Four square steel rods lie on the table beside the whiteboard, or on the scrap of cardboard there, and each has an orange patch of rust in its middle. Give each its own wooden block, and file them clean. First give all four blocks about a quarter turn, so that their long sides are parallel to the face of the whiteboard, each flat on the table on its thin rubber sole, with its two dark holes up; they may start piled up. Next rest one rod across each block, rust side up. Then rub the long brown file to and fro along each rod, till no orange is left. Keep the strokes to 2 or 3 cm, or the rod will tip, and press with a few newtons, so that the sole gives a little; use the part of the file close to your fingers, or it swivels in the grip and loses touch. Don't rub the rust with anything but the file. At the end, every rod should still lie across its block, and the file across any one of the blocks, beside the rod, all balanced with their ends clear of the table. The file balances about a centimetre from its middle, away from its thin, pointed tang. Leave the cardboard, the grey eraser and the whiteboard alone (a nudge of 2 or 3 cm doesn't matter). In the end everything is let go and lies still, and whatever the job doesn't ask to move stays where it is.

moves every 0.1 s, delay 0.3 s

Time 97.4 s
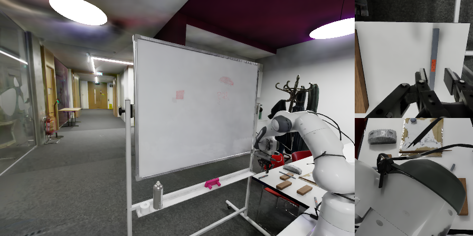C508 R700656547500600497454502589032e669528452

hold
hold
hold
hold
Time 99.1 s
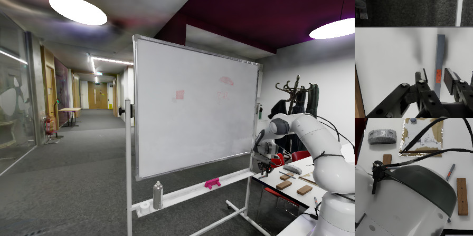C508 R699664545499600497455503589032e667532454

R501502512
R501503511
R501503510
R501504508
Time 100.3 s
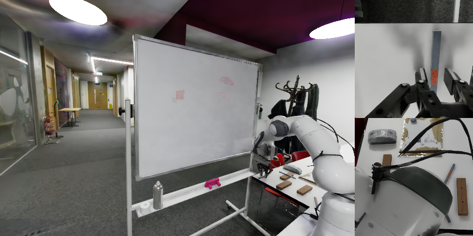C508 R699667548499600499455501589032e668535456

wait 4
R500499499499500500468
R500499499499500500468
R500499498499500500472
R500499498499500500481
R500499498499500500489
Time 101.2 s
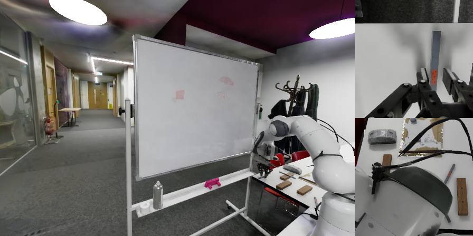C508 R699667548499600499455501589024e668535456

R500499498499500500490
R500499499499500500490
hold
hold
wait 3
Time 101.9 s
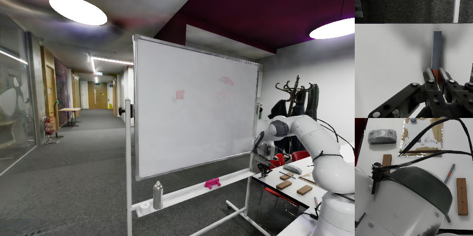C508 R699667548499600499455501589011e668535456

hold
R501487500
R501474500
R506465492501488499490
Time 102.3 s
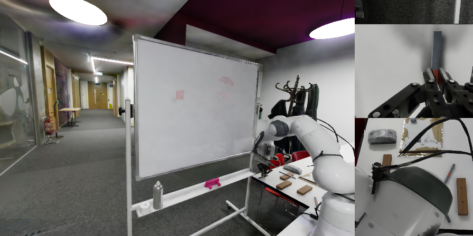C508 R699667548499600498454501589011e668535456

R510459483501477500490
R514465472501466501490
R517474464500460502490
R517483460500457502490
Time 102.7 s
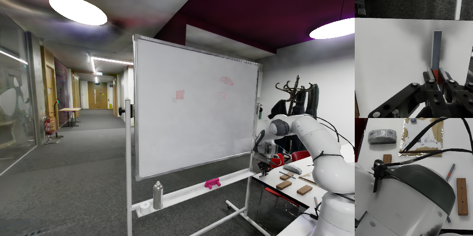C508 R700664548500600498452502588011e669534455

R516490460501455502490
R514493462502454502490
R513495464503454502490
R513495465503454502490
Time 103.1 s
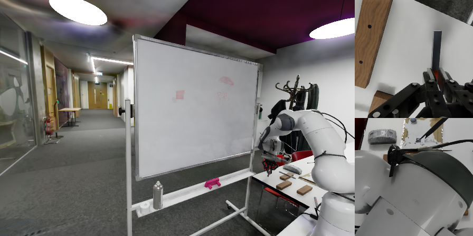C508 R708656541501600496421504561011e673525450

R513495466503454502490
R514496467504453501490
R514497467504453501490
R513500469504456501490
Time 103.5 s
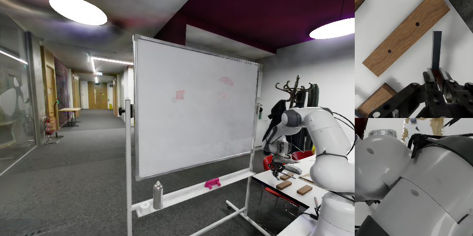C508 R714656531501600495402502520011e679520445

R512503471504458501490
R507506479504469501490
R502509486504478501490
R497510493504487500490
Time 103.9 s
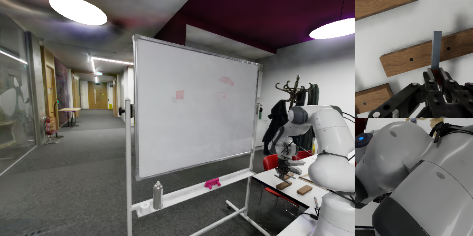C508 R721657522502600496403500475011e684517441

R494511498504492500490
R494508501504495499490
R496506503504497499490
R498504503504497499490
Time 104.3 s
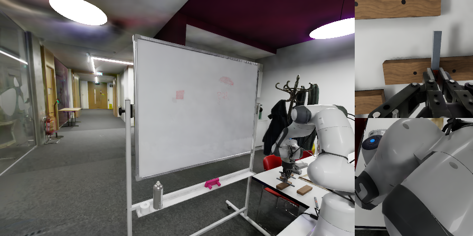C508 R723660517501600496410499456011e688516440

R498502503503498500490
R498502503503498500490
R498502503503498500490
R498502502503498500490
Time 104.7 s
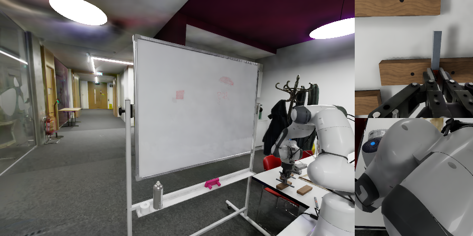C508 R722661517501600496411499455011e688516440

R499502500
R499501500
hold
hold
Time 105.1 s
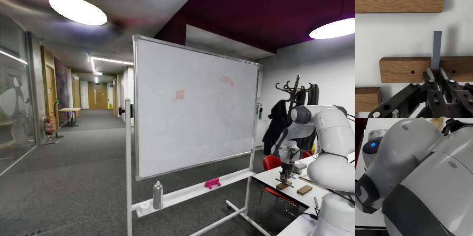C508 R722661517501600498412500453011e688516440

hold
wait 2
R499494500500501500522
R499490500500500500522
R500477499500501500521
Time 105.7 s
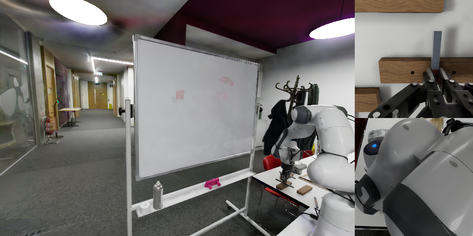C508 R722662517501600499412501452011e688516440

R500465497500502500512
R507465479499514500500
R514470460498525500500
R519482444497535501500
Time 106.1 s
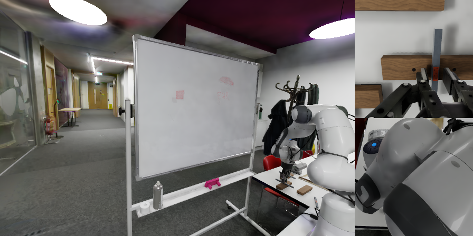C508 R722659518502600501412502453031e688515439

R519493437497540501500
R518499437498542501500
R517502440499543500500
R517503442499543499500
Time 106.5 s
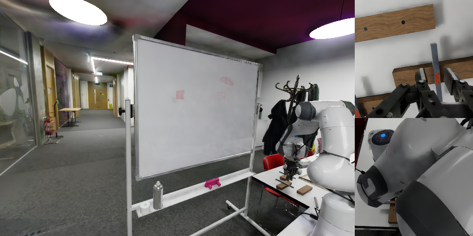C508 R728653510501600501404501473032e688510433

R517502443500543499500
R518502444500543499500
R518501445500543500500
R515500452500538500500
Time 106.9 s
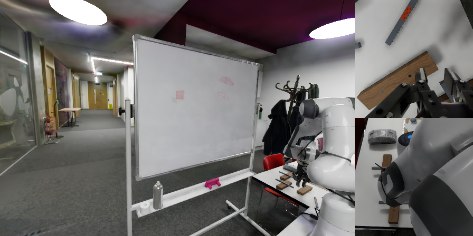C508 R736654493501600499401501514032e688506428

R512499460500532500500
R505498475500522500500
R500496487500513500500
R498496496500508500500
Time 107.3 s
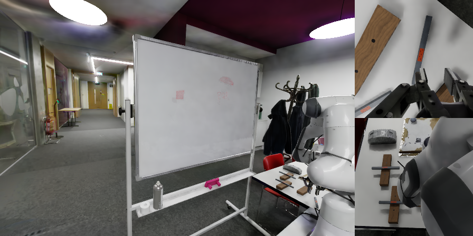C508 R742656477500600498414501551032e690504425

R497495499500505500500
R498496499500504500500
R498496499500504500500
R498497499
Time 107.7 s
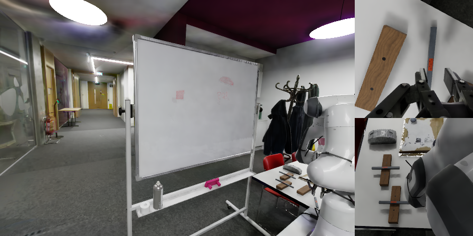C508 R744657472500600498421501561032e690504423

R498497499
R498498499
hold
hold
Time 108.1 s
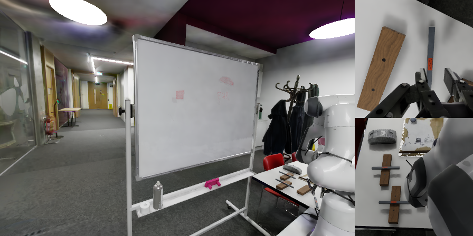C508 R744656472500600498423501564032e690503423

hold
hold
hold
R500511499
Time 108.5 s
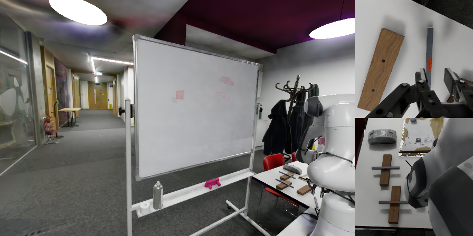C508 R743655472500600499423501564032e689503422

R500521499
R501530499
R502536500
R505535500
R507530501
R509521504
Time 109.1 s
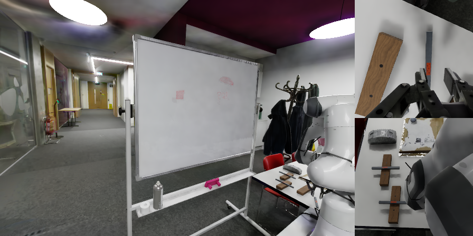C508 R742658471499600498424501565032e690504424

R509514506
R509510507
R508508507
R507508506
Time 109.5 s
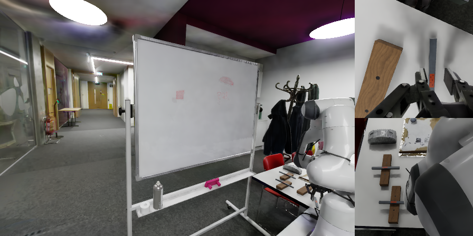C508 R741665470500600496424502565032e692507428

R506508504
R504506502
R502504502
hold
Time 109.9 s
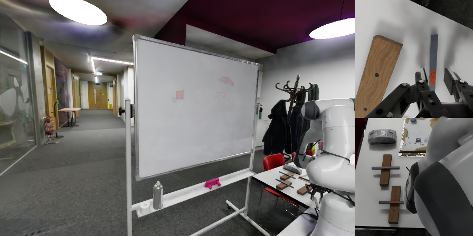C508 R742666471500600498424501564032e693508429

hold
R499498500
R499498499
R499498499
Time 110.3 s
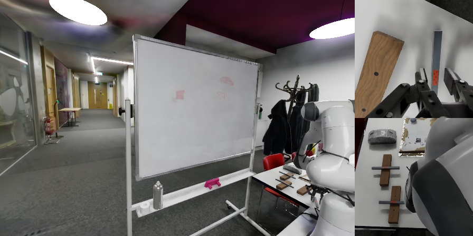C508 R743668471500600498423501564032e694510431

R499498499
R499498499
R499498499
R499498499
R499498499
R499498499500500500468
R499498499500500500468
R499498499500500500472
R499498499500500500481
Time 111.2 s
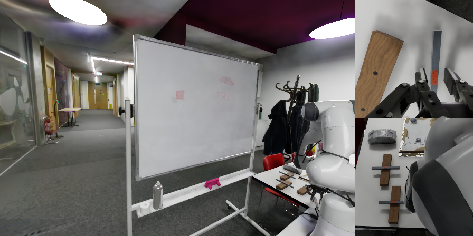C508 R743668472500600498423501564030e694510431

R499498498500500500490
R499498498500500500490
R499498499500500500490
hold
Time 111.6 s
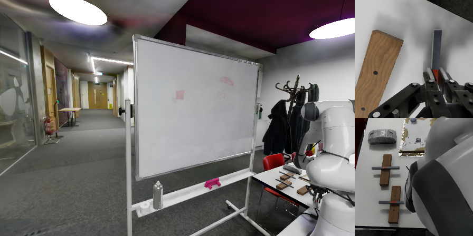C508 R743667472500600498423501564011e694510431

hold
hold
hold
hold
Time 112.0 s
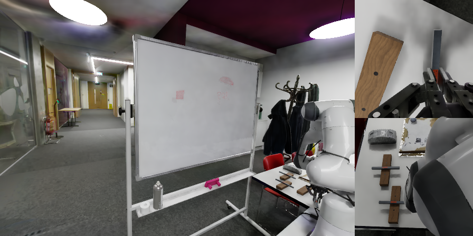C508 R743667471500600498423501564011e694509430

hold
R500488500
R500474500
R507465496500487500490
R512461492500476501490
R518468487500465502490
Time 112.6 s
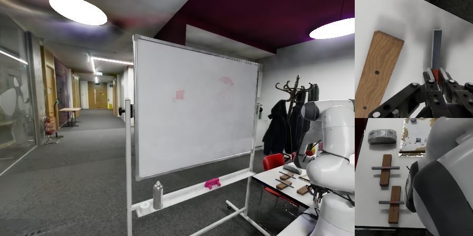C508 R744666471501600498423502564011e693508429

R523477483499459502490
R527488481499456502490
R529495481499455501490
R528500483499454501490
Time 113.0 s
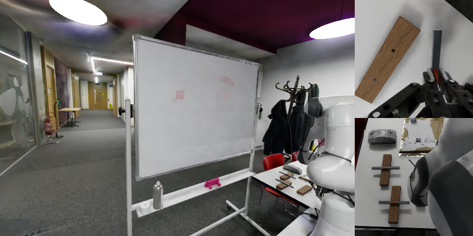C508 R748656471502600499410502543011e692504423

R528503486499454501490
R529506490499455501490
R530509492499457501490
R524515496499468501490
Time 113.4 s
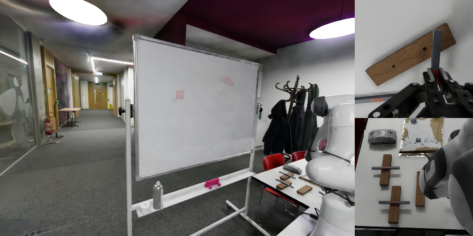C508 R755654464502600499400502499011e695503418

R519521499499478501490
R513524503499488501490
R510525506499493500490
R509520507500496500490
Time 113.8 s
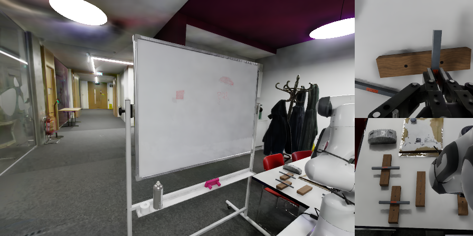C508 R761655460502600500408502461011e700503416

R509515508
R509511507
R509508507
R509507506
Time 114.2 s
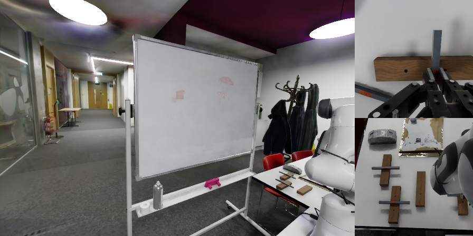C508 R762659459501600499411500454011e703505419

R508507506
R507507505
R505506503
R503504502
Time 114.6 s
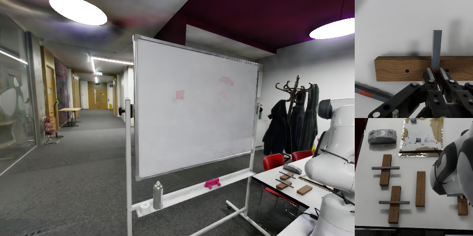C508 R763660460501600499411501453011e704506419

R501502501
hold
R499498500
R498498500
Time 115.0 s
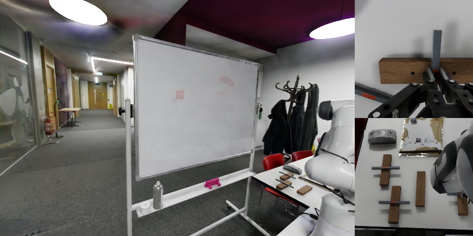C508 R764662461501600500412501453011e706508420

R498498500
R498498500
R498498500
R498498500
R498498500
R498498500
R498493500500500500522
R499488499500500500522
R499477500500502500521
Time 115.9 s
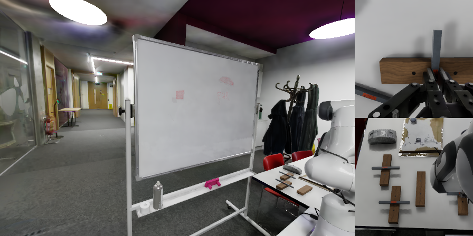C508 R764662461501600500412501453011e706508420

R498468499499503500512
R500468502498516501500
R502472505498528501500
R505482509497537501500
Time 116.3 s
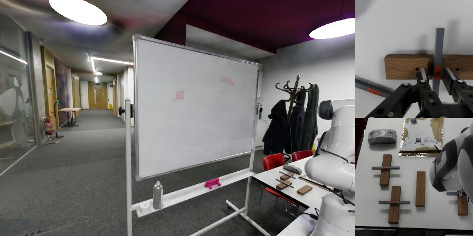C508 R766659463502600501412502453031e705507419

R508492512497542502500
R510500514497545502500
R513505516497546502500
R515509516497546502500
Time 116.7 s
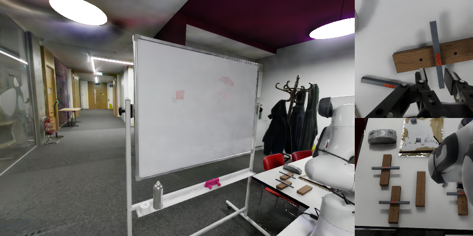C508 R767651465502600502403503477032e701504417

R516512517496546502500
R517513517496547501500
R518513518496547501500
R517513518496547501500
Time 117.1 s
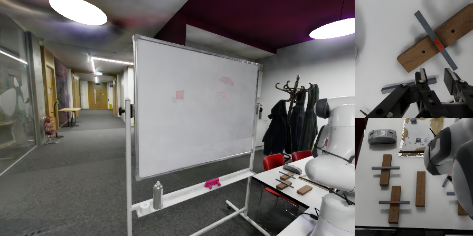C508 R770650470501600502402501521032e700505420

R517512518496546502500
R518512518496546502500
R519512517496547501500
R519512517496547501500
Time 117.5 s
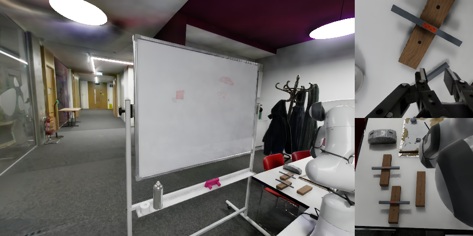C508 R773651476501600502422499563032e700509426

R518512517496546501500
R516512515496540501500
R514511512496534501500
R510510506496523501500
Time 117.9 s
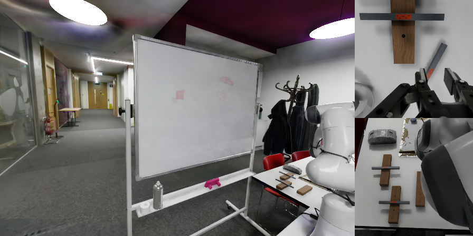C508 R777653481500600502458498591032e700513432

R507508502496514501500
R505506499496508501500
R504505497496505501500
R503505497496504501500
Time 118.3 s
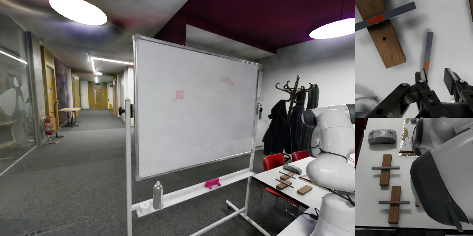C508 R780654485500600502487498599032e700517436

R502505497496503501500
R502505498496502500500
R502504499497501500500
R502503499
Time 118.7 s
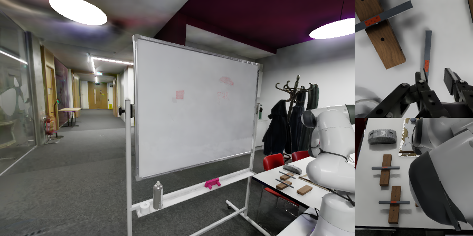C508 R781654485499600501491498600032e700518437

R501501498
R501499498
R500498498
R500498499
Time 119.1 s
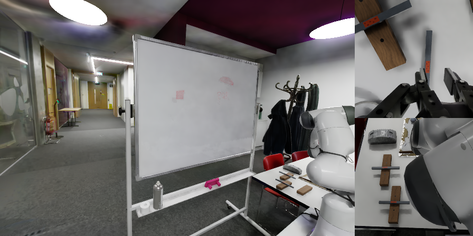C508 R781656485499600499492501600032e700520439

R499498499
R499498499
R499498499
R499498500
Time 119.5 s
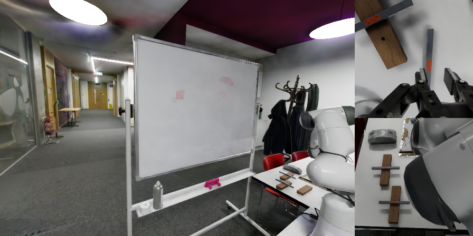C508 R782656485499600498492502600032e700520439

R499498500
R498498500
R499509499
R499519499
R500528498
R501535498501501500500
R504533500
R506529502
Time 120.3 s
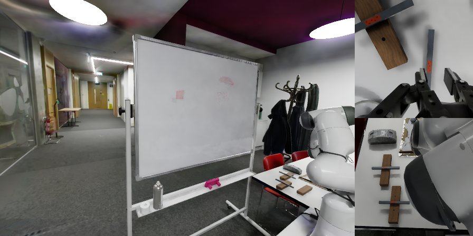C508 R781656485499600498492502600032e700520439

R507520504
R507514506503500498500
R507509506503499498500
R506508506503499499500
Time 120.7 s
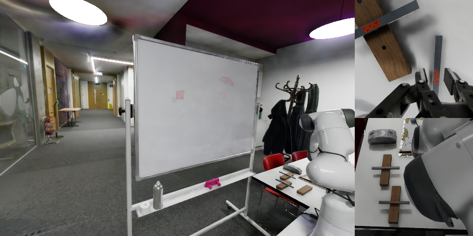C508 R780664483498600496493504600032e702523441

R506508506503499499500
R505508505503499499500
R505507504
R504506502
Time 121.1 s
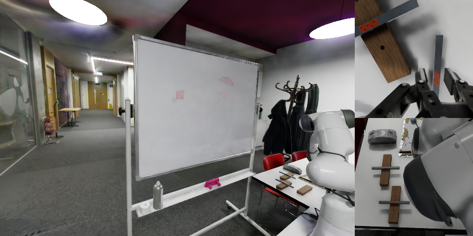C508 R780665483498600496494503600032e703524442

R502503501
R501501501
hold
hold
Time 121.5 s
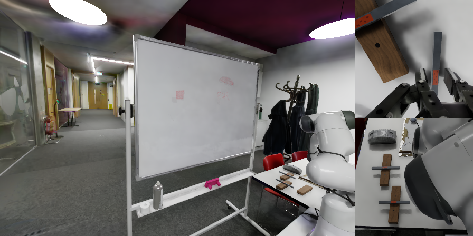C508 R781667484499600498493501600032e704525442

hold
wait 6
R499499500500500500468
R499499500500500500468
R499499499500500500472
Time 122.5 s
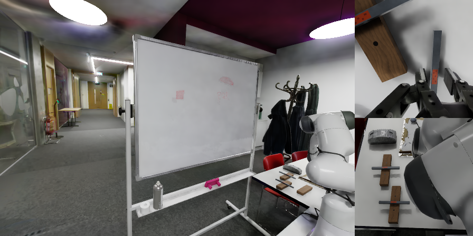C508 R782667484499600499493501600032e704526443

R499499499500500500481
R499499499500500500489
R499499499500500500490
R499499499500500500490
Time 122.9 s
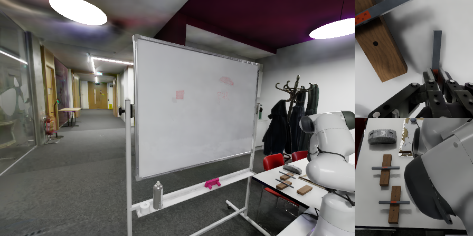C508 R782667484499600499493501600011e704526442

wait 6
R499485500
R498471500
R491464504500486500490
R483461507499472500490
R474469509498461501490
R470478510498456501490
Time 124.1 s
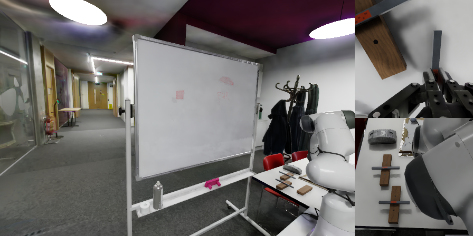C508 R782664485500600500491500600011e703524441

R468487510498454501490
R470492510497453501490
R472495510498452500490
R475496511498452500490
